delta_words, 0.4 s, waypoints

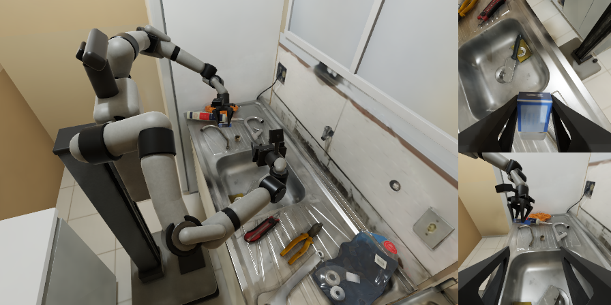R 119 595 664, -31 12 94, 95 9 31, 69. L -26 667 874, 2 79 -62, -97 16 17, 43. Camera 854, 0 70 72, 100 0 0

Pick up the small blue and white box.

R open 1 L right 60 up 50 near 70 tipnear 26 ccw 11 tipleft 4 close 13
